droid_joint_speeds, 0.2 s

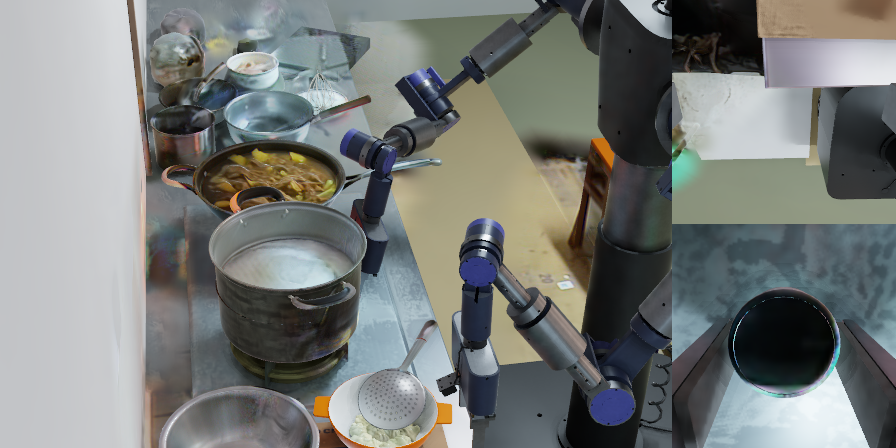R joints 141 -81 -130 -69 29 96 45, 509 -112 37, 20 1 -98, 6 -100 0, 41. L joints 59 82 -92 -108 -13 141 -19, 405 473 183, -3 0 -100, -2 -100 0, 90. Camera 806 1764 1453, -11 -83 -55, -99 14 0

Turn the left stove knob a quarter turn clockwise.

[0.00, 0.00, 0.02, 0.03, -0.01, -0.01, -0.02, 0.35, 0.00, 0.00, 0.00, 0.00, 0.00, 0.00, 0.00, 0.00]
